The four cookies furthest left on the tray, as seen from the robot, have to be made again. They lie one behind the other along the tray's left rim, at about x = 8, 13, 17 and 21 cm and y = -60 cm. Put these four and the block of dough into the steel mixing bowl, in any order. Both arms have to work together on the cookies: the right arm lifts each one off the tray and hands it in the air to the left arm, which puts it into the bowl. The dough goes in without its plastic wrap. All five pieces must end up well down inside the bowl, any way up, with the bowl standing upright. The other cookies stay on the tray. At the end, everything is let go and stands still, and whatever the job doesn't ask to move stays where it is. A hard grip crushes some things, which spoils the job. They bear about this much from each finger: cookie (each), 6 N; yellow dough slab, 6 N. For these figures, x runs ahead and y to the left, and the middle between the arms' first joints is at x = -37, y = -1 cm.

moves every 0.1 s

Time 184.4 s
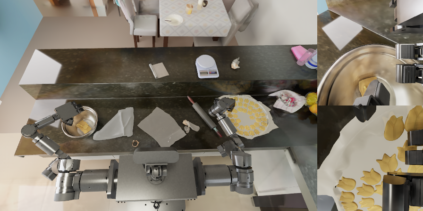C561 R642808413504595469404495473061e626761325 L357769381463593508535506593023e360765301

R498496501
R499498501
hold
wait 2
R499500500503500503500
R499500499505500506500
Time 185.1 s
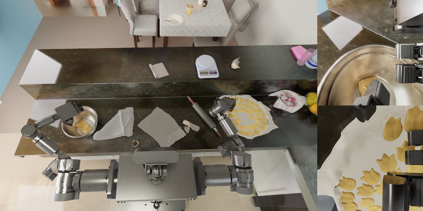C561 R642807413501596472404493473061e627761324 L357769381463593508535506593023e360765301

R501500500505499507500
R501500500505499507500
R502499500505498506500
R503499500504496505500
R503500501502493503500
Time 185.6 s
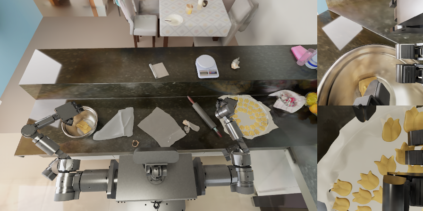C561 R643807412492597479407486467061e634763318 L357769381463593508535506593023e360765301

R504500501501491502500
R505500501501491501500
R505500502501490500500e510501488
R502500502500494501500e502503493
hold
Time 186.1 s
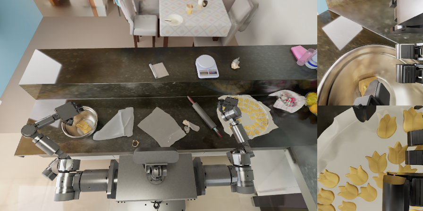C561 R645806413494598479413485454060e640763313 L357769381463593508535506593023e360765301

hold
hold
hold
R501500501501497500500
R502500502501494500500
R503500503500493500500
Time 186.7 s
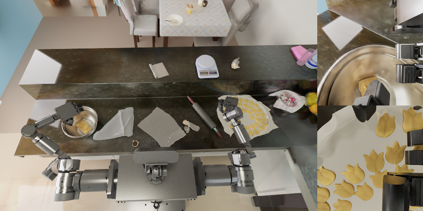C561 R646806414496598479415486449060e642762312 L357769381463593508535506593023e360765301

R503501503500493500500
R503501503500493500500
R502501503500494500500
R502502502499496498500e500500499
R502503501499497496500e497502501
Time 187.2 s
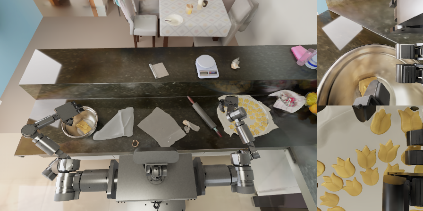C561 R648806416501598478421488440060e646759311 L357769381463593508535506593023e360765301

R501503500499499497500
R503502500498500496500
R505502500499500497500
R506501499499500498500
R504500499
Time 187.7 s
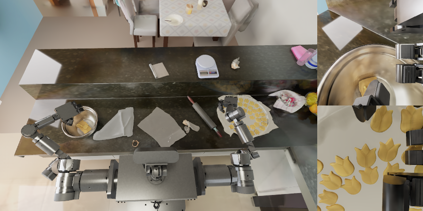C561 R648808416505597476421489439059e645760311 L357769381463593508535506593023e360765301

hold
hold
hold
R502498499500500499481
R504495499500500499481
R504495504504498499507
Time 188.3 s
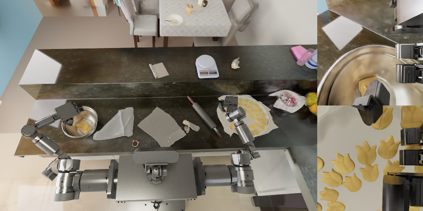C561 R649806416506597478422491439039e646760310 L357769381463593508535506593023e360765301

R502496510508497499500
R502498512510496498500
R503499513512495498500
R504500514512495498500
R503501513511495498500
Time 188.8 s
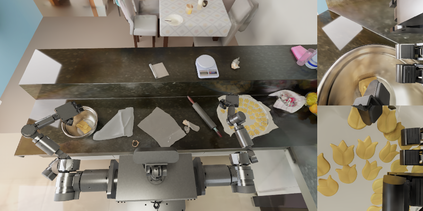C561 R651805424509600500427507432040e642765305 L357769381463593508535506593023e360765301

R503502513511495498500
R503503514512496498500
R502504514512496497500
R503501514511496497500
R500506507505497498500e450511511
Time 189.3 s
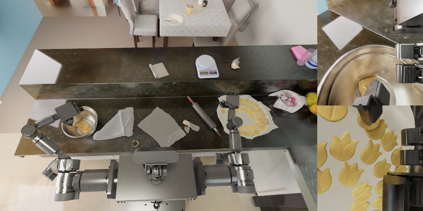C561 R653806430511597521432523430040e621775305 L357769381463593508535506593023e360765301

R496508504503497499500
R499505506505497499500
R491502507505498503500
R495497504502500502500
hold
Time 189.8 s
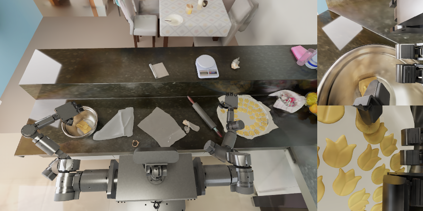C561 R652809432511596525434526429040e605773313 L357769381463593508535506593023e360765301

hold
hold
hold
R500502500501499501500
R499503501
R498504501
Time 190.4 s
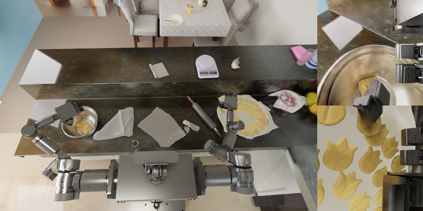C561 R651810432510596526435526429040e605772313 L357769381463593508535506593023e360765301

R499505500
R500505500
R500504501
R501502501
R502500501
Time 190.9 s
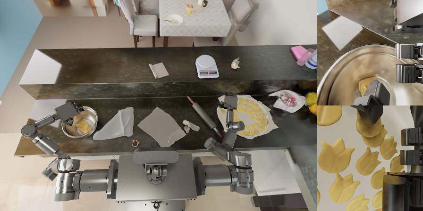C561 R651810433509596527435527429039e605771315 L357769381463593508535506593023e360765301

R504500502
R506500502
R505500502
R504500501
R502499500
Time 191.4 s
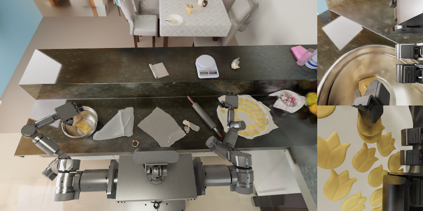C561 R653810434509596527435526429039e607770317 L357769381463593508535506593023e360765301

R500497499
R498493499
R497490499
R498494497498495497500
R500500496496489495500
